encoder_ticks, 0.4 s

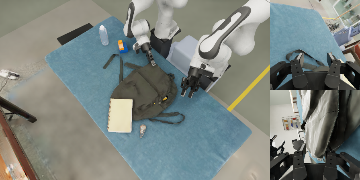R joints 16 18 -13 -163 111 104 -125, 322 -40 74, 30 90 -30, -24 -23 -94, 40. L joints -7 -30 15 -170 123 155 139, 404 300 215, 71 36 -60, 70 -46 56, 52. Camera 907 426 1093, -30 -35 -89, -75 66 0
2225,2254,1895,195,3311,3226,626,40,1968,1708,2222,118,3445,3815,3634,52

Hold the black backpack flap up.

2170,2295,1888,219,3245,3126,852,40,1968,1708,2221,118,3446,3815,3632,52
